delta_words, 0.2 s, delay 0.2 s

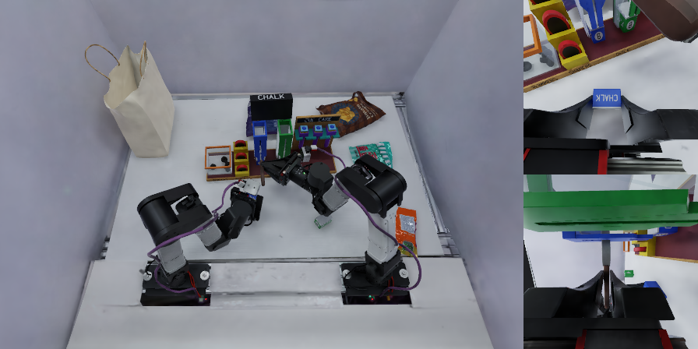R 8 816 501, -78 0 62, 0 100 -1, 12. L -41 932 428, 32 38 86, 94 0 -35, 50. Camera 954, 0 87 49, 100 0 0

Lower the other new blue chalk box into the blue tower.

R right 0 tipaway 0 close 12 L right 1 up 30 away 3 tipnear 4 ccw 4 tipright 6 close 13
